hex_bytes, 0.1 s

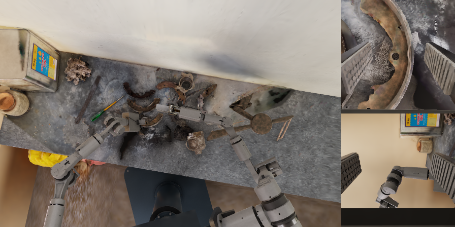R -68 1137 142, -98 0 20, 0 100 1, 78. L -147 1432 89, 43 90 2, 5 0 -100, 62. Camera 1488, -1 99 10, 100 1 0

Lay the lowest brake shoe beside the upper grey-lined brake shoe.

8008008008008008000018128087C77F87F67F4002
